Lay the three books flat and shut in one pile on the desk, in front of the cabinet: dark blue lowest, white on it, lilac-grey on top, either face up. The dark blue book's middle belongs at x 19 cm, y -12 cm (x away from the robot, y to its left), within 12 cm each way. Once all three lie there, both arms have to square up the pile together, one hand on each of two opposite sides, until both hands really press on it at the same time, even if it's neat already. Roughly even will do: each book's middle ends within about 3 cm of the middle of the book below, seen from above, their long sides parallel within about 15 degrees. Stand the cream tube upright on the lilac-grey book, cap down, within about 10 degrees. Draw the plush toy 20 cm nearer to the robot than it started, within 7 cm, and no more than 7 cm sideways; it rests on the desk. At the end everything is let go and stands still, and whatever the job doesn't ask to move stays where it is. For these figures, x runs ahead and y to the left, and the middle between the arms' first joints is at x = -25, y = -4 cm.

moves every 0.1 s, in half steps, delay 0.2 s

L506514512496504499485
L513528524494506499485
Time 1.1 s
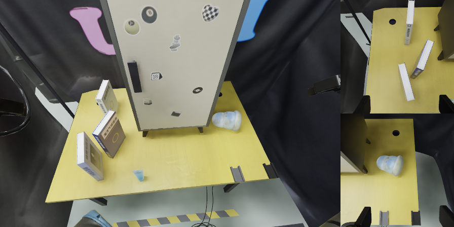C552 R612588339495588547599500511088 L394587317495587549600500509088

L522552544488512499485
L526564553485514501500
L533582567480518499500
L538588575480520499500
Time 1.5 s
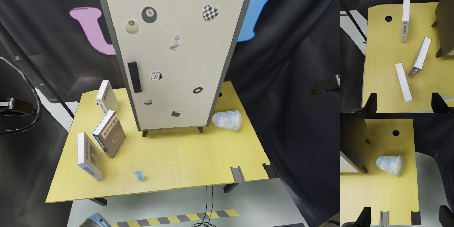C552 R612588339495588547599500511088 L397594324498590543600500503072

L542598582477522501500
L542596584477522503500
L542598584475520502500
L540598583475520502500
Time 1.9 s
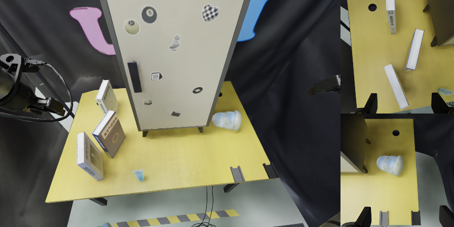C552 R612588339495588547599500511088 L405614339503596528599500488072

L540600581474520504500
L539600579476520507500
L538600575476518507500
L533598569478518505500
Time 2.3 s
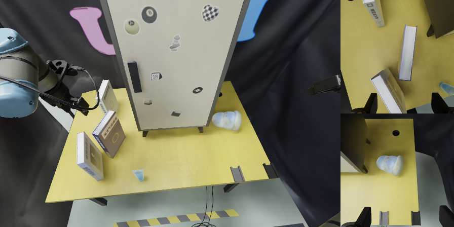C552 R612588339495588547599500511088 L412630352503599514597500477072

L526588555483514504500
L521580542486510505500
L511562525493504504500
L505550515
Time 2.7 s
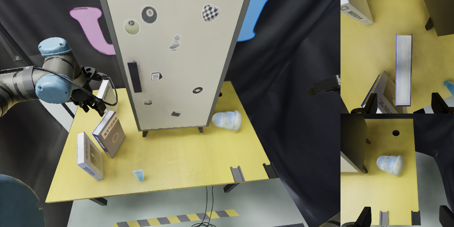C552 R612588339495588547599500511088 L417646362501600502595500468072

L501526504
L502512500
hold
hold
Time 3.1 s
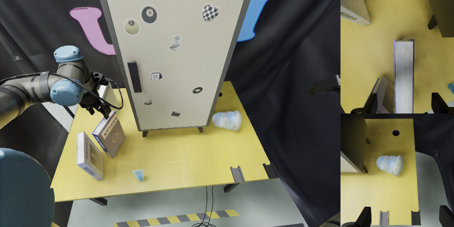C552 R612588339495588547599500511088 L418652364500600500595500468072

hold
L500520500
L500538500
L500566498
L500578498
L503582497498502500479
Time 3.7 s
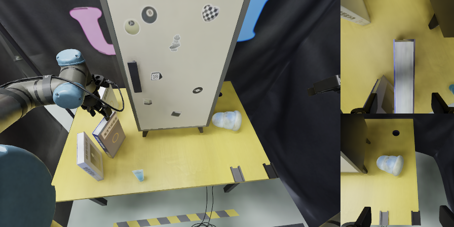C552 R612588339495588547599500511088 L418658364500600500595500468072

L502574499498502500479
L502556499500500500480
L500542498500500500494
L500522498500500500460
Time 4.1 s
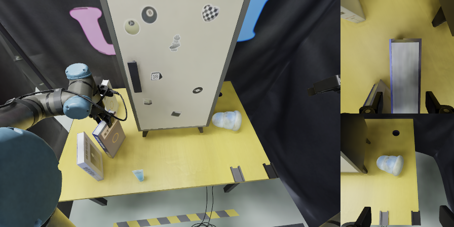C552 R612588339495588547599500511088 L418671364500600500594500467051

L500510500500500500460
L500502500500500500460
L500502500500500500463
L500502500500500500466
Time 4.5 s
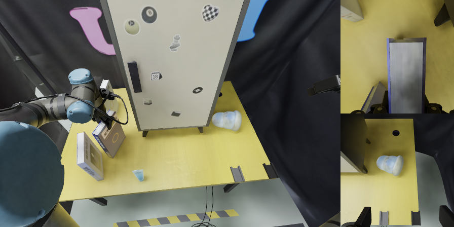C552 R612588339495588547599500511088 L418674364500600500595500467034

L500502500500500500466
L500502500500500500466
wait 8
L500480498
L501458496
L506424485503506503490
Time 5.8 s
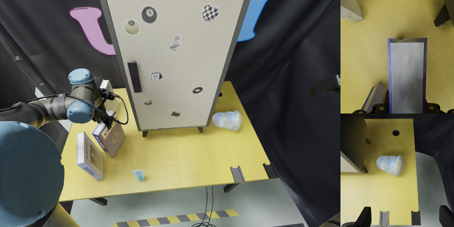C552 R612588339495588547599500511088 L418674363500600500595500467034

L511406478507512506490
L531414448514526511490
L546434425517536516490
L568468413519544523490
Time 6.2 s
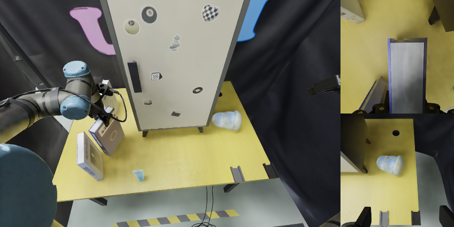C552 R612588339495588547599500511088 L422658357496600505591506458034

L574486421521544525490
L586510430520542527490
L591516437522540528490
L601526448522540528490
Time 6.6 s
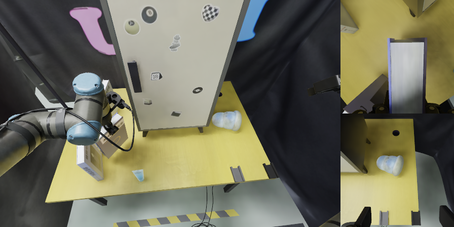C552 R612588339495588547599500511088 L434657344485597518576523439034

L601530454525540526490
L606536461527538525490
L607542463529536525490
L610544468531536524490
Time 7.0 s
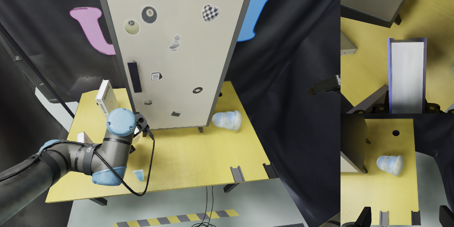C552 R612588339495588547599500511088 L455663334475588540550547427034

L609544472532536522490
L607546474535538518490
L604548475535538516490
L601552474536538513490
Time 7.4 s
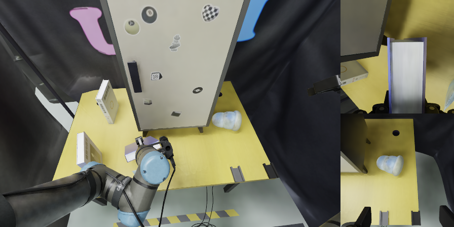C552 R612588339495588547599500511088 L475672329476574563526567430034

L599554474537536511490
L593558472537536507490
L590560474538538505490
L584564473538538503490
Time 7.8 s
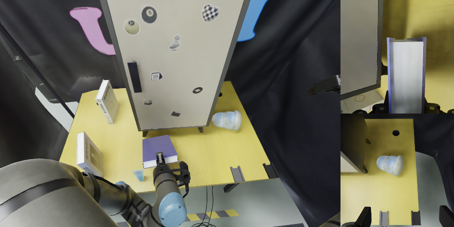C552 R612588339495588547599500511088 L490681324487559580509581442034

L583566472537538500490
L576574473538536497490
L574578474538538495490
L561588475534532494490
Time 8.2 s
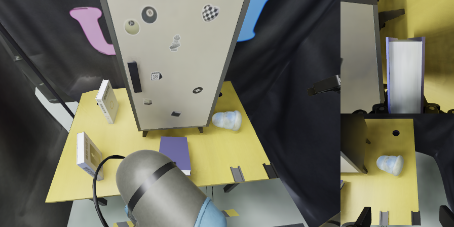C552 R612588339495588547599500511088 L506693319508538592497593462034

L552592479532528495490
L532584487522518495490
L520574492517512496490
L507548497507504496490
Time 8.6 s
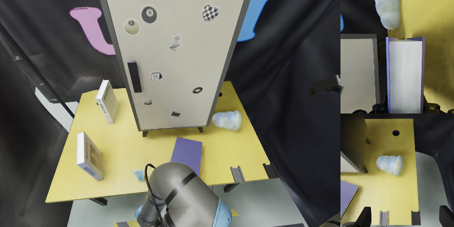C552 R612588339495588547599500511088 L516711315527517595495598483034

L504532501507502497490
L500512500
L500506500
hold
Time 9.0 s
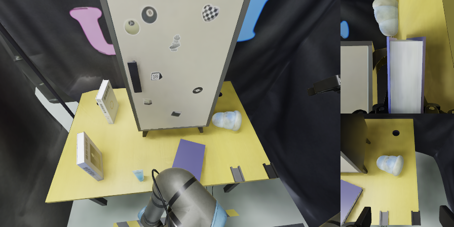C552 R612588339495588547599500511088 L517716315529514595496599487034

hold
L501498504491500502518
L503496507485500505518
L504490511476500507536
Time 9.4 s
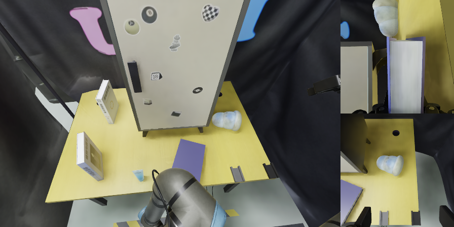C552 R612588339495588547599500511088 L516717315529517594495599484036

L504486511476500507532
L500492500474500506522
L498502489476500507510
L495508478476500507500
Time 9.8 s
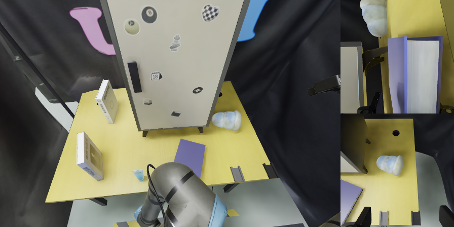C552 R612588339495588547599500511088 L517715317528531591491595471071

L494508474478500507500
L491506467478500505500
L492504465480500506500
L491492467480500506500
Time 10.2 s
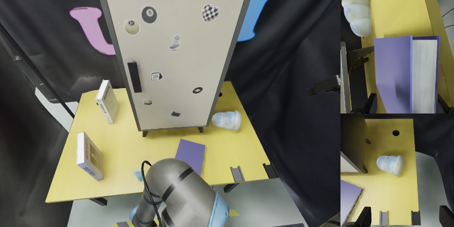C552 R612588339495588547599500511088 L515718312526545585486589457073

L493482468480500506500
L484456480476494507500
L478438491473488508500
L455424524471476508500
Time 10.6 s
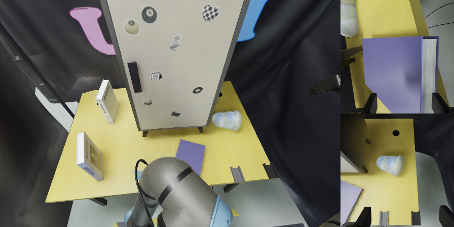C552 R612588339495588547599500511088 L512714306521559577483580443073

L444428546471468508500
L420430568472460506500
L413432572472460506500
L399436573473460500500
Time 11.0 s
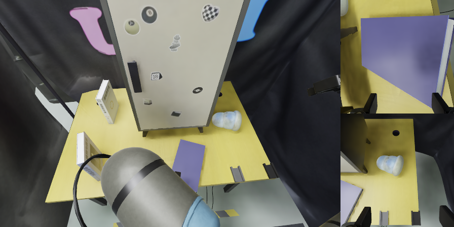C552 R612588339495588547599500511088 L501701314503574568493568427073

L395438572474462498500
L388442566477464493500
L386446564479466493500
L383450559482468490500
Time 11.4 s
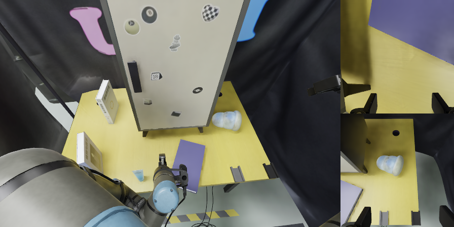C552 R612588339495588547599500511088 L481691327490584554512554417073

L382450559482468488500
L380452558483468486500
L382452559485468486500
L383454561487470485500
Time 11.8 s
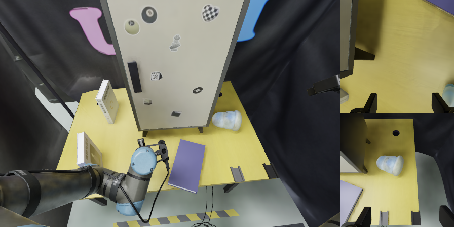C552 R612588339495588547599500511088 L462683336487590542531544416073

L383454563489468485500
L386456568490466483500
L387456570489464485500
L393456580490464483500
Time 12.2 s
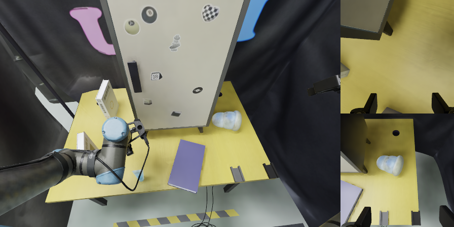C552 R612588339495588547599500511088 L439675348488594531554532422073

L398456585491462486500
L406460595491460486500
L411460598491460488500
L423462609489460487500
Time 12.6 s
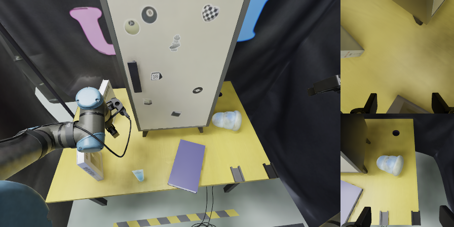C552 R612588339495588547599500511088 L420667364491597523574522436073

L430464613488458489500
L445466623488456489500
L450468624490458491500
L459470630490458491500
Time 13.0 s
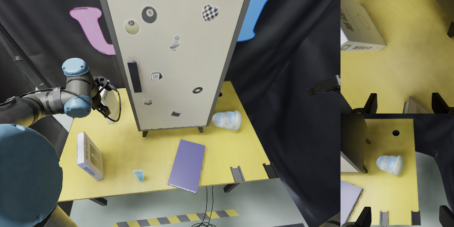C552 R612588339495588547599500511088 L408660386493599513589512457073

L466472630488460491500
L472478629488460491500
L475480626490462491500
L481492608492466492500
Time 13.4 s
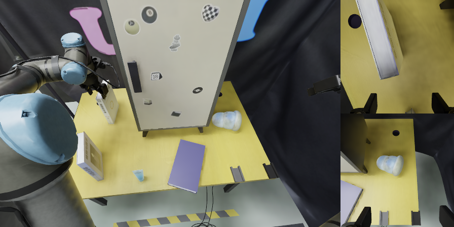C552 R612588339495588547599500511088 L402655409496600505598505480073

L484498595494472492500
L489514563495480495500
L492522543497488497500
L498518516498494500500
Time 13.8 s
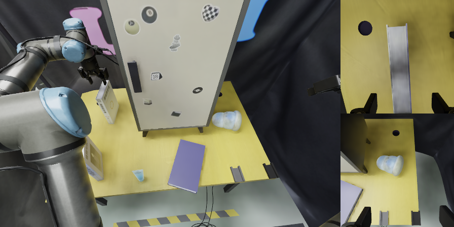C552 R612588339495588547599500511088 L399655425500600501600500496073

L498508508
hold
hold
hold
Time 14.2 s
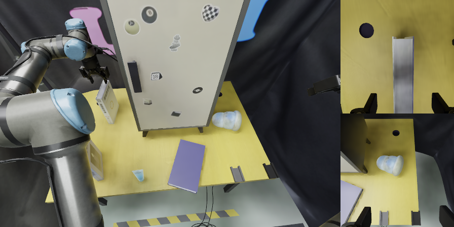C552 R612588339495588547599500511088 L399657427500600500600500498073

L500518498
L500536498
L502564499
L502578499
L501584496498500500479
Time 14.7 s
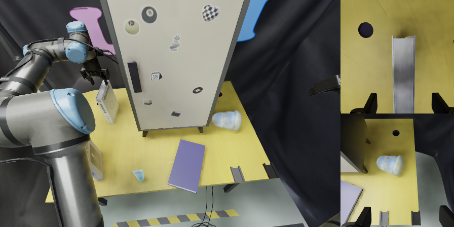C552 R612588339495588547599500511088 L399662427500600500600500498073

L501574496498500500479
L500556498498500500480
L500544498500500500494
L500522500500500500460
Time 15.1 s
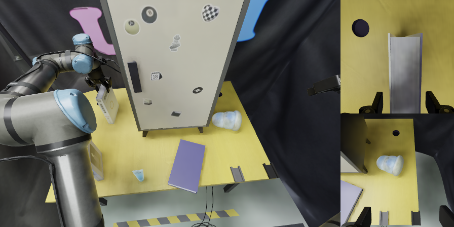C552 R612588339495588547599500511088 L399676426500600500600500498051

L500512498500500500460
L500504500500500500460
L500502500500500500463
L500502500500500500464
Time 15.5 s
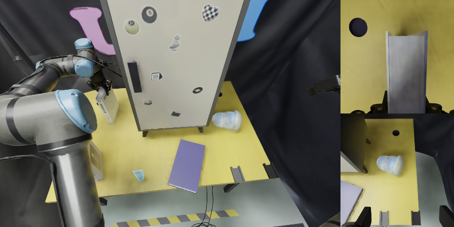C552 R612588339495588547599500511088 L399678426500600500600500498036

L500502500500500500464
L500502500500500500464
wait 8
L501480496
L501458494500502500490
L508428473502508500490
L512410458506512501490
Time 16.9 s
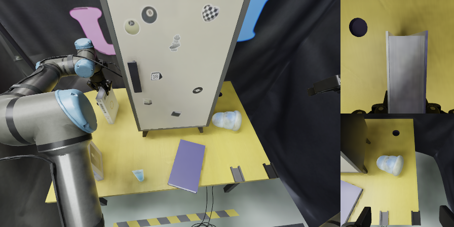C552 R612588339495588547599500511088 L400677425500600499600500498036

L526420416510520502490
L533436393512526503490
L541462368514534503490
L541472368516536504490
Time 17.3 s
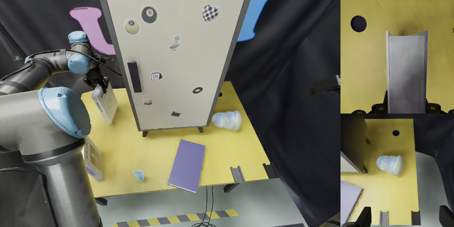C552 R612588339495588547599500511088 L403664412499600503599501487036

L545490363515536506490
L546492365513536507490
L550504366512538509490
L551506368512538511490
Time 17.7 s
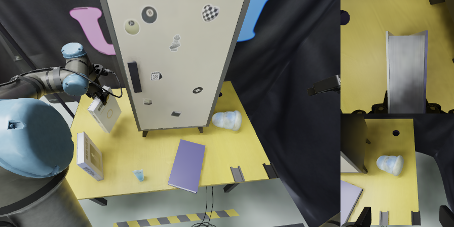C552 R612588339495588547599500511088 L411662387498599512594506465036

L557512372511538515490
L562514375510538519490
L573522380509538523490
L578522387510538527490
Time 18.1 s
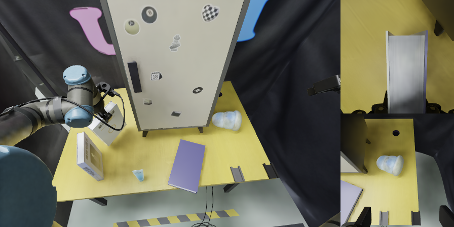C552 R612588339495588547599500511088 L423665360492598520579518442036

L592526398514538530490
L598524406517538533490
L613524422523536532490
L618522433525534533490
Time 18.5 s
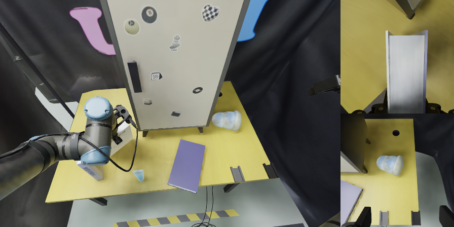C552 R612588339495588547599500511088 L437670343482594529561534429036

L627524450530534530490
L629524456532534528490
L629526465536534523490
L627526468537534519490
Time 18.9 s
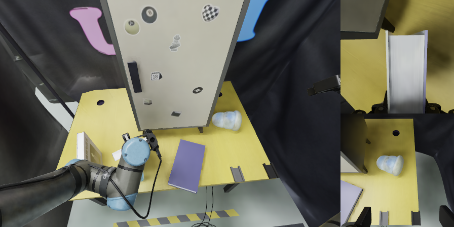C552 R612588339495588547599500511088 L460674332473582550536557426036

L620530471538536515490
L616532470538538513490
L606536469537538507490
L604538469538538505490
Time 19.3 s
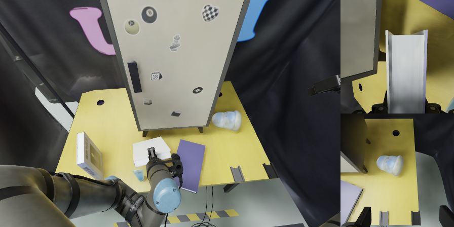C552 R612588339495588547599500511088 L485680326481562576511578439036

L595540473539538501490
L593544472539538499490
L586550477538538497490
L583554478536540494490
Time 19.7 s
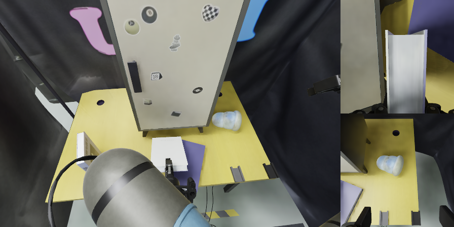C552 R612588339495588547599500511088 L502688321502542591498591458036

L572564484534536494490
L563570486532532493490
L543574492526522494490
L528568496520516494490
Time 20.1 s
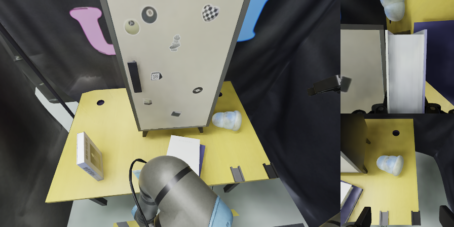C552 R612588339495588547599500511088 L514698318521523595495597477036

L511550498511506496490
L506532499506502499490
L500512500
L500506500
